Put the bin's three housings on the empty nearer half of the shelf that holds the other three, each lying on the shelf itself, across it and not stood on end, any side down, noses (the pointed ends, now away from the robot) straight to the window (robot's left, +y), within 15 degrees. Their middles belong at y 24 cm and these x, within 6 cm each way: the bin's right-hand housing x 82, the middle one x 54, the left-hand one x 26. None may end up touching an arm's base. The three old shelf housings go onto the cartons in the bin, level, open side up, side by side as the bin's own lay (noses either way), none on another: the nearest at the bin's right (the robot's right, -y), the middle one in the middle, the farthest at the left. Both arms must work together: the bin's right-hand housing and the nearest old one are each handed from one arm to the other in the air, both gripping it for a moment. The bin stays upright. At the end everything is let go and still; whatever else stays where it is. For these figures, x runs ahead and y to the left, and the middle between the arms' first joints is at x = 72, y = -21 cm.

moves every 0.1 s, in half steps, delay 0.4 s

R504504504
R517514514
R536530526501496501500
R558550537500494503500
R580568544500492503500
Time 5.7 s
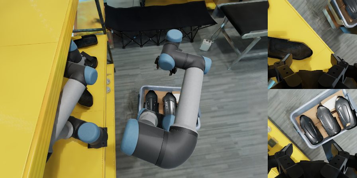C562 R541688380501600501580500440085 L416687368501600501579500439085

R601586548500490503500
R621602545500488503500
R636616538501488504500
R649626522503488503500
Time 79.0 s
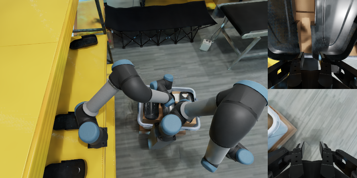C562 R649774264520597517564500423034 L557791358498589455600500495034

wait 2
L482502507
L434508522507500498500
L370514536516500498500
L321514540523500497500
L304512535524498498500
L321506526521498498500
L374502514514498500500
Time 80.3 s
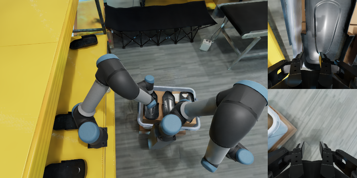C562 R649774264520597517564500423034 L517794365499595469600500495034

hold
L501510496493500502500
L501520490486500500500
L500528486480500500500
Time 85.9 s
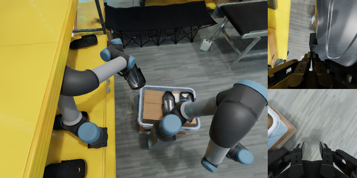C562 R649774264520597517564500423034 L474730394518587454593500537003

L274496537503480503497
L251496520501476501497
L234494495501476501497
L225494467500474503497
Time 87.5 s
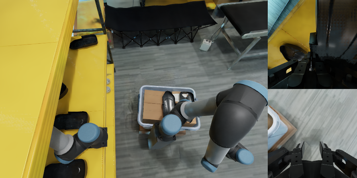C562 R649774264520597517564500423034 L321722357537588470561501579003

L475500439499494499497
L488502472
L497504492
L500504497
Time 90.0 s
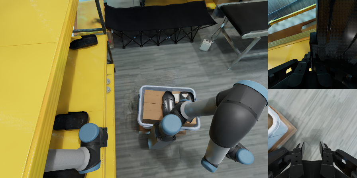C562 R649774264520597517564500423034 L308734224545589489523500597003

L714528346501478496497
L708524376501480496497
L694520404501482496497
L673518429501484496497
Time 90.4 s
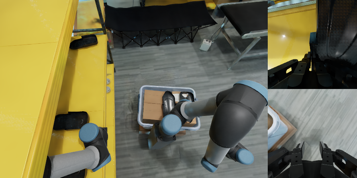C562 R649774264520597517564500423034 L341739181547588496508501600003

L644514450500486497497
L609512469500490497497
L566508484500494497497
L528504494
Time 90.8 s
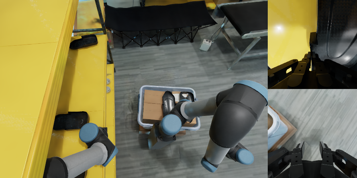C562 R649774264520597517564500423034 L377743159549587502495500600003

L508502500
hold
hold
hold
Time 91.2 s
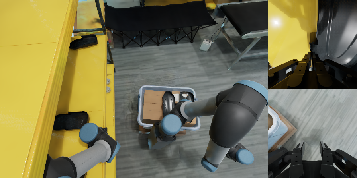C562 R649774264520597517564500423034 L395745153550587505489500599003

hold
L499510501
L499520501
L499530501
L499530501
L499530501
L499530501
L499526501
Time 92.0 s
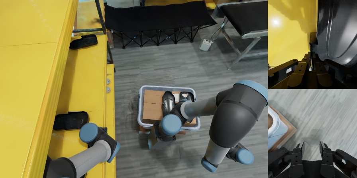C562 R649774264520597517564500423034 L395747154550586505489500599003

L499520501
L499510501
L499506501
L499504501501500501531
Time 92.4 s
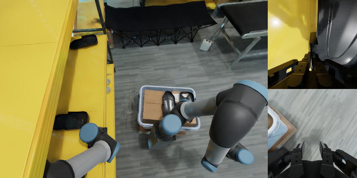C562 R649774264520597517564500423034 L395752154550586505489500599003

L499504501501500501531
L499494501501500501531
L500482500500500500519
L500458500500500500507
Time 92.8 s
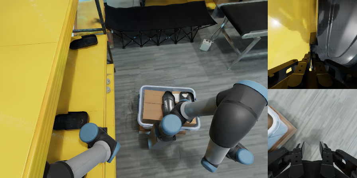C562 R649774264520597517564500423034 L395753154550586505489500599003

L499438499
L497414497
L497402494
L497430494
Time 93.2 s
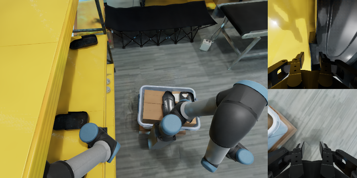C562 R649774264520597517564500423034 L396752154550586506489499599034

L497466497
L499494499
L499494499
L499494499
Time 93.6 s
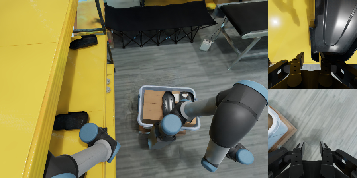C562 R649774264520597517564500423034 L396739154550586506489499599034

L499494499
L499496499
hold
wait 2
L489498500
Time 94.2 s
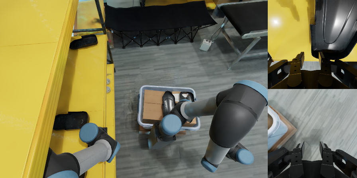C562 R649774264520597517564500423034 L395736154550586506489500599034

L462498505496502501500
L418500512492504503500
L373502527487508504500
L332504546486510506500
L300504568483512509500
L275504593482512510500
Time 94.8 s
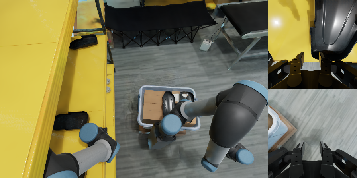C562 R649774264520597517564500423034 L391736154549587504490501599034

L260504623482512513500
L253504656482512516500
L256504690483514520500
L346504632490510513500
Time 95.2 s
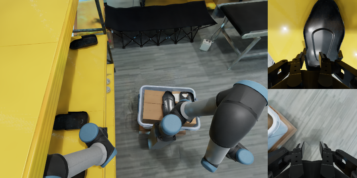C562 R649774264520597517564500423034 L361736163545589493495510599034

L356504650492510514500
L352504686490510516500
L369504669492510514500
L388504681495508514500
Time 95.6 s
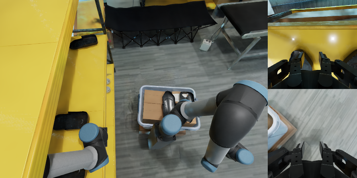C562 R649774264520597517564500423034 L319736191535592480502521598034

L397504706497510517500
L409504688497508514500
L430502689499508513500
L443502704500508514500
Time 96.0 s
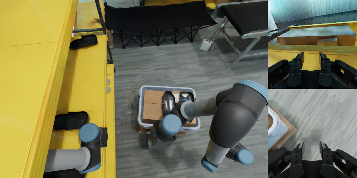C562 R649774264520597517564500423034 L295736219525593473505526596034

L437502774502512518500
L464504749503510517500
L486504718503508511500
L498504680504506510500
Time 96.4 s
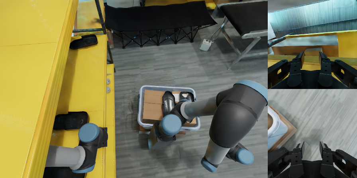C562 R649774264520597517564500423034 L280735253515595471508528596034

L506504634503506506500
L507504582501504504500
L505506535
L500506508
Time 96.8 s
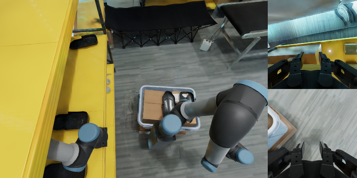C562 R649774264520597517564500423034 L273735296504596472511527596034

L500506500
L500506500
L501506499
L501506499
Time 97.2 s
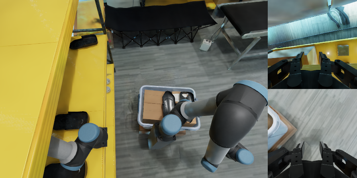C562 R649774264520597517564500423034 L274735311500596473512526596034

hold
L497502511
L485500541501498504500
L470496588504494507500
L458492641507492510500
L454490690510490513500
L459490734511490514500
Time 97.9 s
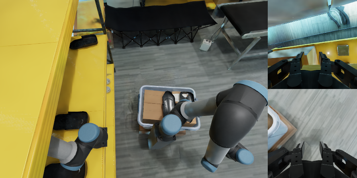C562 R649774264520597517564500423034 L274735312500596473512527596034

L472492772516486515500
L494494807519486515500
L505498706513490510500
L525500720514490508500
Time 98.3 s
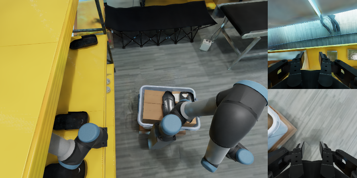C562 R649774264520597517564500423034 L267734338495597477505523597034

L553502753516486507500
L550502730516488507500
L578504730516488504500
L609506752520488503500
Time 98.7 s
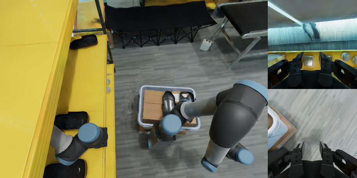C562 R649774264520597517564500423034 L265733383488598486497514599034

L599504725517490503500
L623510712517490500500
L656510722518488498500
L640508695518490498500
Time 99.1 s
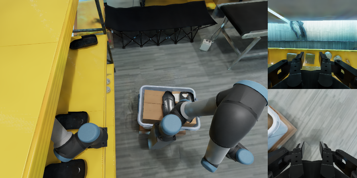C562 R649774264520597517564500423034 L275733425485599495488503599034

L654512675516490496500
L676512672517490494500
L658508654514490494500
L657512625511492494500
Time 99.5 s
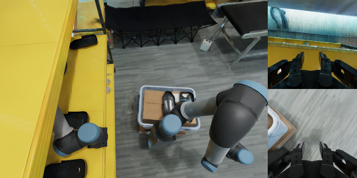C562 R649774264520597517564500423034 L300734467485599506481491598034

L664512615513492493500
L714516642515490490500
L682516605513492490500
L638512573508494491500
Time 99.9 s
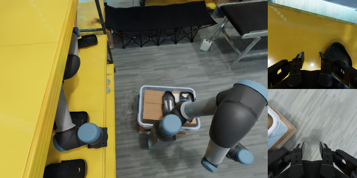C562 R649774264520597517564500423034 L326736495487598514475483595034

L585510541504498496500
L538504518
L511502506
hold
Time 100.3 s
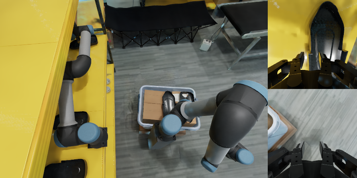C562 R649774264520597517564500423034 L358738515491597521469477592034

hold
hold
hold
L504510499
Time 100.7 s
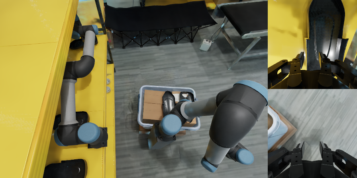C562 R649774264520597517564500423034 L366739519492597522468476592034

L507520501
L508526500
L509524503499500499500
L506526500
L506526503
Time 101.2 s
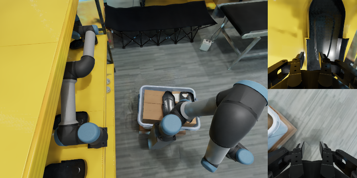C562 R649774264520597517564500423034 L366740519492597522468476592034

L506526500499500501500
L506526500
L503530500497498500500
L503532500
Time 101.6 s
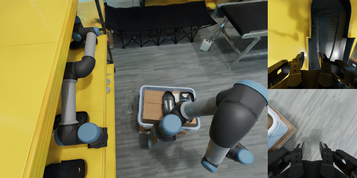C562 R649774264520597517564500423034 L367745519493597521468477592034

L503532500
L501530499
L500530500
L501532499
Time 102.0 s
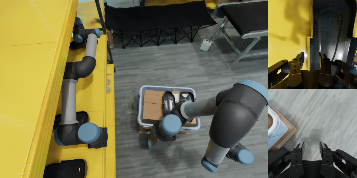C562 R649774264520597517564500423034 L368750520492598521468478592034

L500524497497500500485
L500514497497500500485
L499506499500500500479
L500502500500500500492
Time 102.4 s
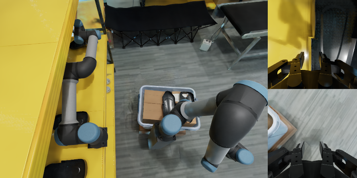C562 R649774264520597517564500423034 L368754520492598520467478592034

L500500500500500500481
L499494501500500500487
L499490499500500500488
L499478499
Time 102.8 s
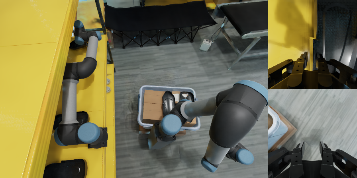C562 R649774264520597517564500423034 L368757519492598520467479592015

L503456494
L506440491
L514412477500506500497
L519396466500510500497
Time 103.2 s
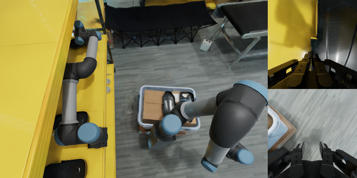C562 R649774264520597517564500423034 L368757519492598519467480592003

L528382449494522500497
L532382444492530500497
L536384437489538500497
L539388434490538499497
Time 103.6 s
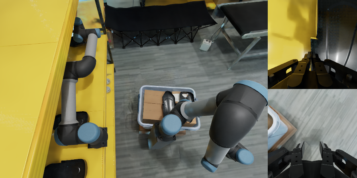C562 R649774264520597517564500423034 L370747517493598519469480593003

L542392429489538497497
L543394427487538499497
L543396427487538499497
L543396425489538500497
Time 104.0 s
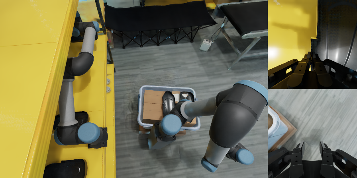C562 R649774264520597517564500423034 L375728506496599514486486598003

L544400423487538499497
L544400420487538499497
L529434450493524499497
L514464477499510499497
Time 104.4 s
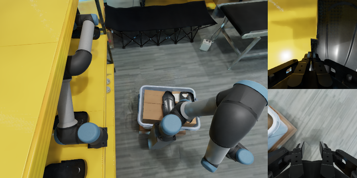C562 R649774264520597517564500423034 L383710494499600506509494599003

L501492499
L501494499
L500496500
L500496500
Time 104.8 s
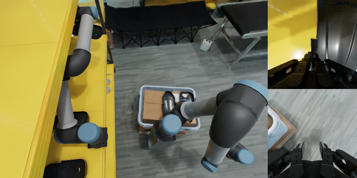C562 R649774264520597517564500423034 L389696482500600499528501596003

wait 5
L518510504501504501497
L567542512500512500497
L637588519500524500497
L705630516500536500497
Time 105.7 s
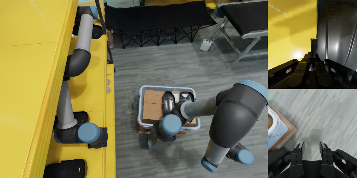C562 R649774264520597517564500423034 L389696482501600500528500596003

L756666495500544500497
L678614489500530500497
L688622465499532501497
L707638437500538500497
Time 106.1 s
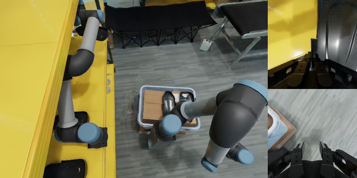C562 R649774264520597517564500423034 L404705485501600500537500593003

L685624440499534501497
L669614422500534500497
L663614405501534501497
L695646366500542500497
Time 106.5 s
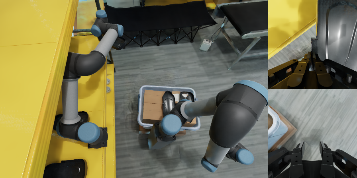C562 R649774264520597517564500423034 L441729481500600500556500583003

L643608385500532500497
L584566423500522500497
L536528463500510500497
L510506490
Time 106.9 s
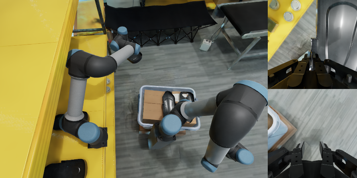C562 R649774264520597517564500423034 L475752465500600500574500567003

hold
hold
hold
L511508489500504500497
